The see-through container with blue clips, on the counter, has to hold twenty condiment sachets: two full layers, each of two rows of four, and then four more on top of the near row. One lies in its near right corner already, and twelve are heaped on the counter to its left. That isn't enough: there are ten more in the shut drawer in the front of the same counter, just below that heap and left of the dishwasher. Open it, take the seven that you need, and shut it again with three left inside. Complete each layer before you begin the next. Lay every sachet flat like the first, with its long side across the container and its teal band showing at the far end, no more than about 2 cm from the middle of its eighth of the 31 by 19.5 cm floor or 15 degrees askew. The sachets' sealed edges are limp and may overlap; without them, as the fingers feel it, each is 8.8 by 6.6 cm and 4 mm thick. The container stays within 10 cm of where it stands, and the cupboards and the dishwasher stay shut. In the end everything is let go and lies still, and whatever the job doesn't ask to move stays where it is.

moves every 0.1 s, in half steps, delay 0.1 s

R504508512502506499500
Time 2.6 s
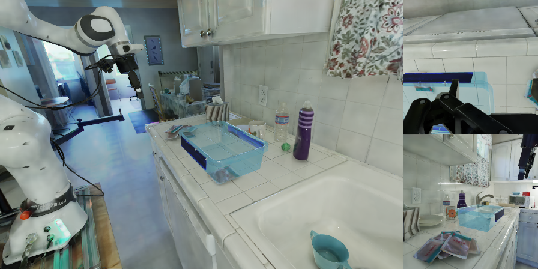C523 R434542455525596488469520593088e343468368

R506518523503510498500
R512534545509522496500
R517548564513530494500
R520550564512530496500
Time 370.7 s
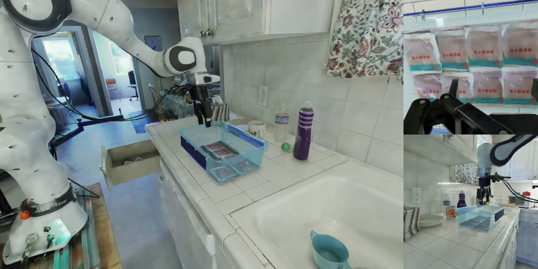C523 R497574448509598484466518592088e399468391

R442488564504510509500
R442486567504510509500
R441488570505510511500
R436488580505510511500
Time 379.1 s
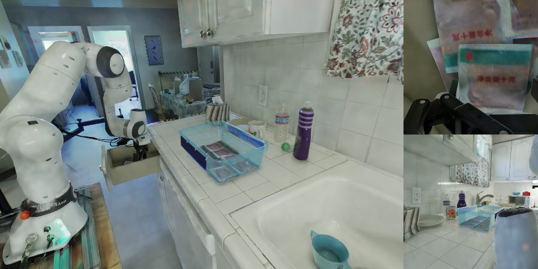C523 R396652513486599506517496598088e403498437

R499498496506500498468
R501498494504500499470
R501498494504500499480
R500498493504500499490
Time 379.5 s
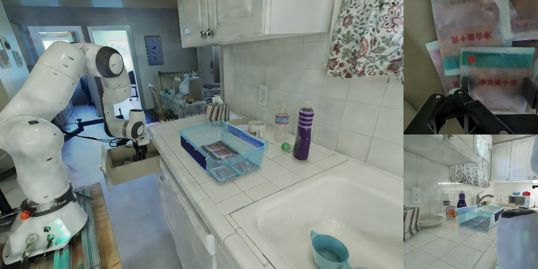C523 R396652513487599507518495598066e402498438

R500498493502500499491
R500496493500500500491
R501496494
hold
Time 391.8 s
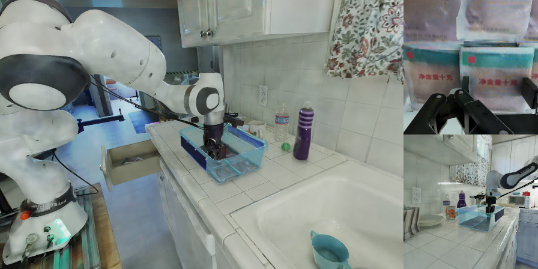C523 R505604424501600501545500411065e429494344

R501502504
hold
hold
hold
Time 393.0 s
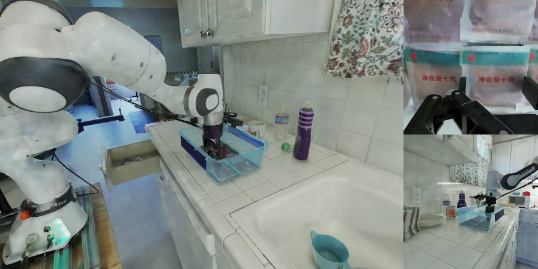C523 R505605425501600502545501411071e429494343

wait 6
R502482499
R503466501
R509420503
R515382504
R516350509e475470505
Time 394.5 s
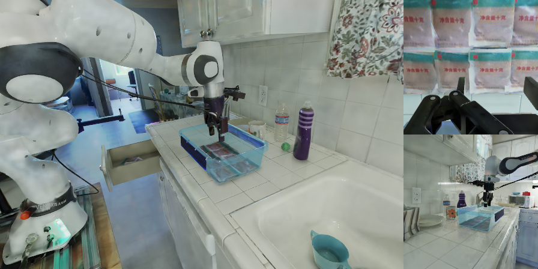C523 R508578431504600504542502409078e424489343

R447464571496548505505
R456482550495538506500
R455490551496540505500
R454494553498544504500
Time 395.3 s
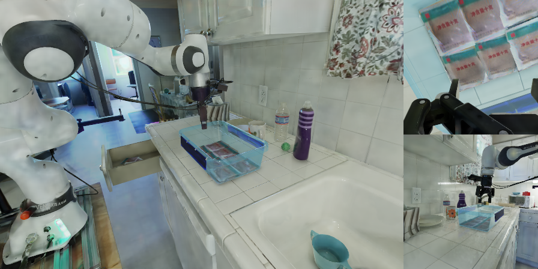C523 R495573449503600504505504400088e422483353

R462494553498540501500
R458492558498546501500
R468494549500536500500
R466494553500540500500
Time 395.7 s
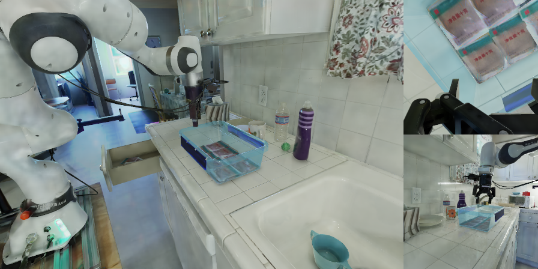C523 R488573458503600505485505401088e421480358

R462496558500544500500
R471496547500536500500
R467494554500540500500
R463494562500544500500
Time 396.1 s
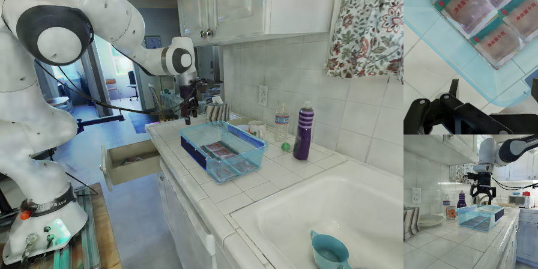C523 R482573466503600505466506406088e420478364

R471494549500536500500
R465494556500540500500
R463492562500546500500
R474492550500536500500
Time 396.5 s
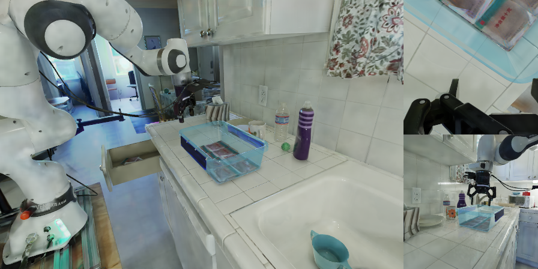C523 R476574475504600506449507414088e418476370

R468490556500538500500
R464488564502544499500
R473486553502536499500
R465486556502540499500
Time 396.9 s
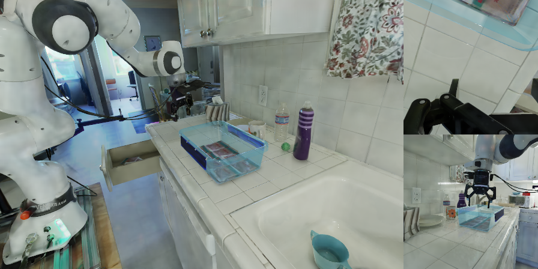C523 R470575483504600506433507426088e416474376

R459486560503544501500
R470486548501536502500
R459490550501538502500
R450492551503544501500
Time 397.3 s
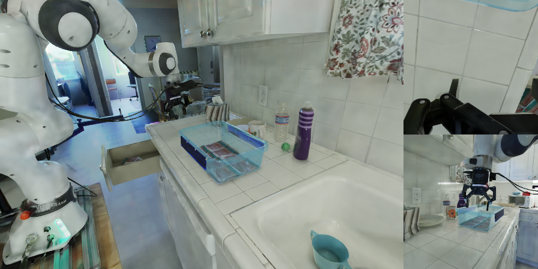C523 R463575490505600507420508440088e414473381

R461492542503536501500
R450496540502540499500
R440502537503544501500
R451502527500536500500
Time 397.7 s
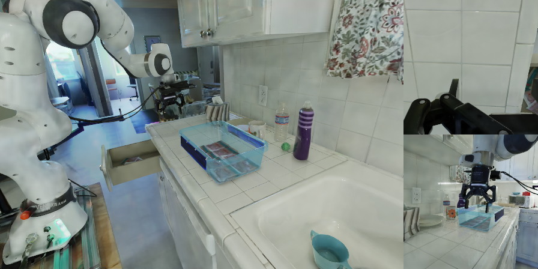C523 R455576497505600508410508457088e412472386

R441506524500538500500
R433508522502544499500
R445506516502536499500
R439510510502538499500
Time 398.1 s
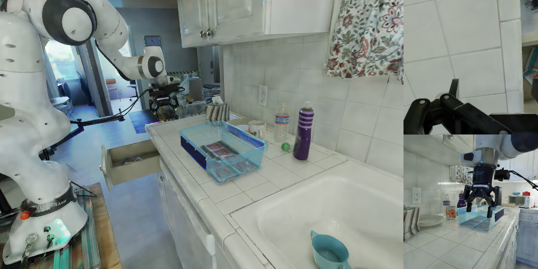C523 R446578502505600509403507476088e408471389

R432514508502544499500
R445510504500536500500
R436512503500538500500
R430514500502544499500e418478522
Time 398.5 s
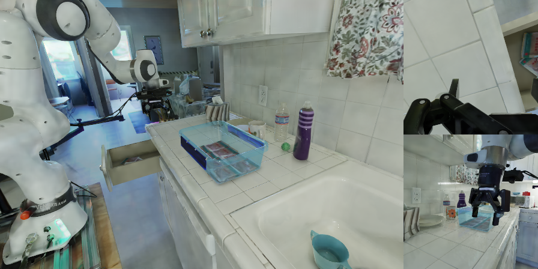C523 R436581503505599509400506495088e403469391

R444510500502536499500e426480520
R436512498501538497500
R431514499502544496500
R444510500501536497500
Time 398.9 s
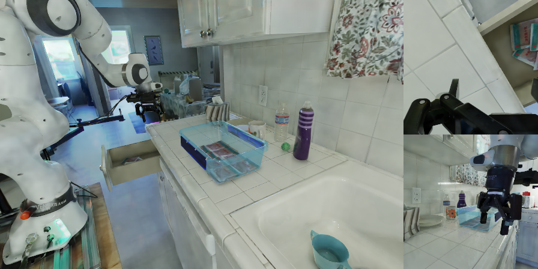C523 R426584504505599509401504514088e396467393

R436512498502538499500
R430514500504544499500
R442510501502536499500
R434514499502538499500
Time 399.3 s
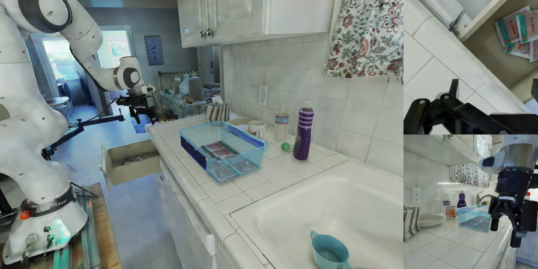C523 R417587504506599510406502534088e389466395

R423514502503542501500
R436510503503534501500
R429514503503536501500
R422516503504542502500
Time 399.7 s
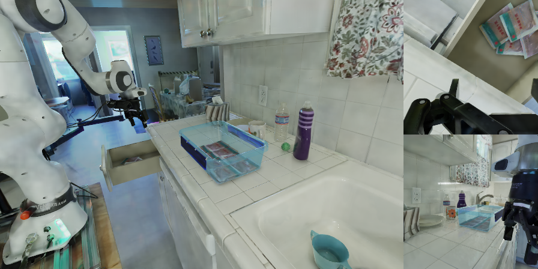C523 R407590504507599510414501551088e385465396

R436512503503534501500
R433518502504536499500
R433522505504540499500
R446518503503532498500
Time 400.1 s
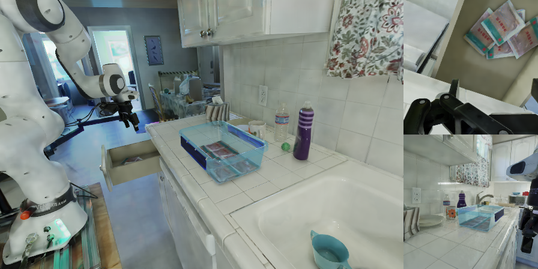C523 R397593504508599511426498567088e383465397

R441534507504534502500
R439548510505540504500
R449544511503532505500
R451562510502536510500
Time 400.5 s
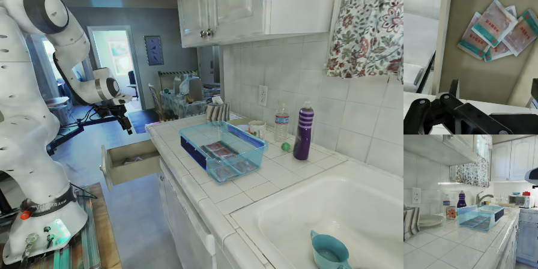C523 R389597504512599512440497580088e385466399

R459576514504540509500
R469564514503532508500
R471574518503534508500
R476580521503540508500
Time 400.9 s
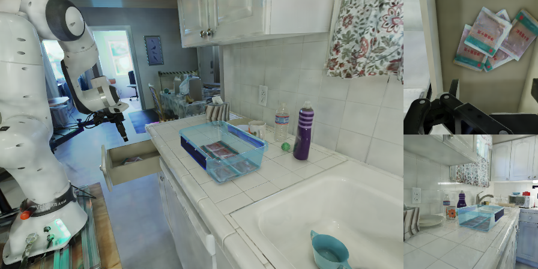C523 R385606504511599513457493590088e392470405

R482564523502532506500
R480574524503536508500
R482582527505540507500
R487570524502532503500
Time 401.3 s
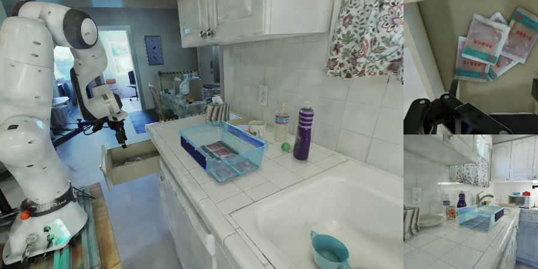C523 R383616505511599513475490596088e396474413

R484580523502536503500
R484588523503540505500
R487572524504532502500
R488582518501520502500
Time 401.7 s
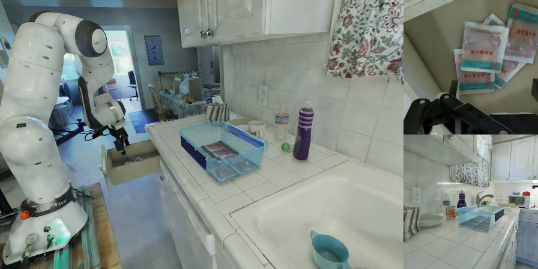C523 R381626506511598514494487599088e399480420

R490586517500512500500
R493588515500508500500
R492584513
R493576515e493552556
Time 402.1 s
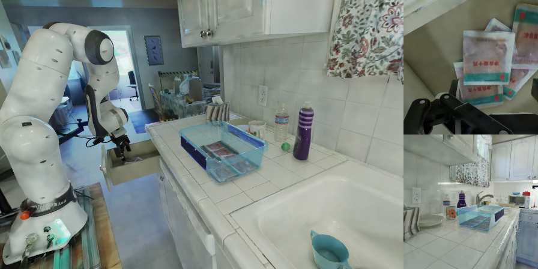C523 R380636507511598514502486599088e400486428

R497564517e488546550
R497554517
R499544516
R500540514
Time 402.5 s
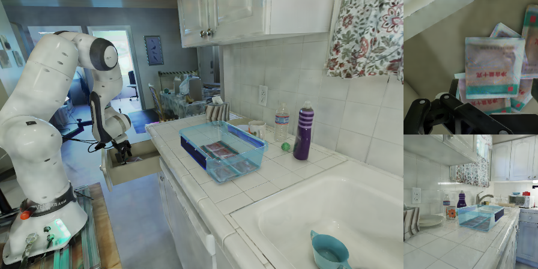C523 R380644507510599513503486599088e400491433

R501538512
R501536512
R500536510
R500534510
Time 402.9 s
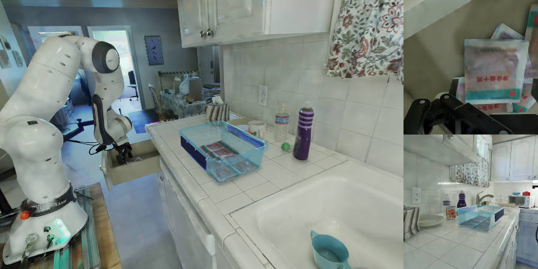C523 R380647508510599513503486599088e400494435

R500528510
R498524508e485516520
R498520508e483514517
R498516508
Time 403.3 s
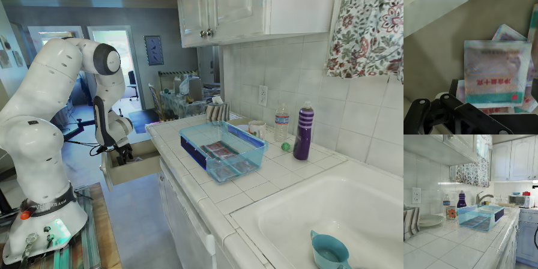C523 R380649508509599514503486599088e399495436

R497514507
R497514507
R498514504
R499512503
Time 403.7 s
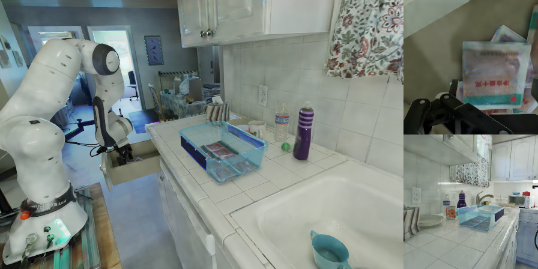C523 R380650509510599514503486599088e398496437

R501508502
R503504501
R504500499
R503498498
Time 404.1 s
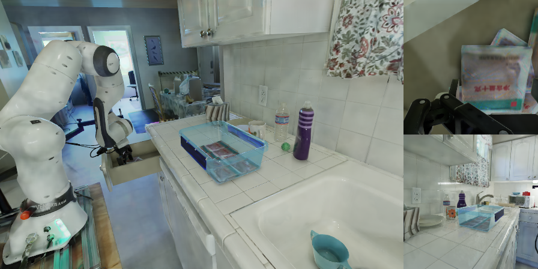C523 R379651509510599514503486599088e398497438

R503496498
R501496497
R501496497
R499496498
